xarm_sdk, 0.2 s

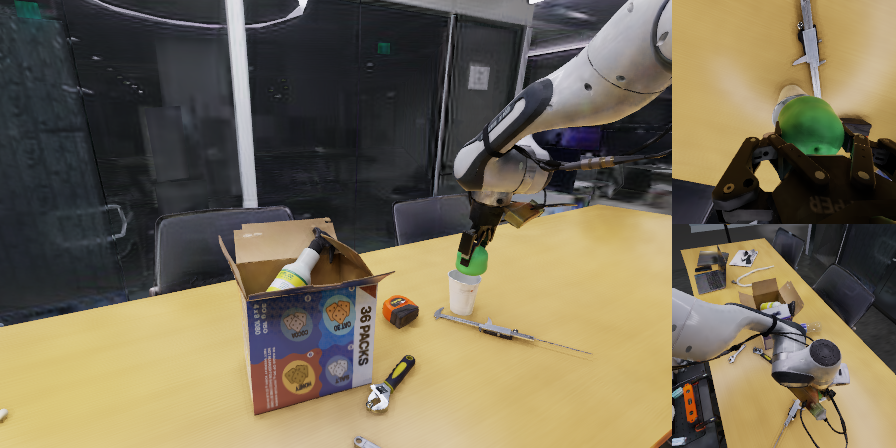R 669 -182 167, 14 3 -99, -32 95 -2, 74. Camera 84 459 529, 87 -38 -31, -40 -92 -1
arm.set_servo_cartesian([668.6, -181.5, 167.0, -178.8, 8.2, -161.1])
arm.set_gripper_position(708)

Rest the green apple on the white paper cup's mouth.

arm.set_servo_cartesian([685.2, -182.3, 150.6, -180.0, 8.6, -160.3])
arm.set_gripper_position(327)
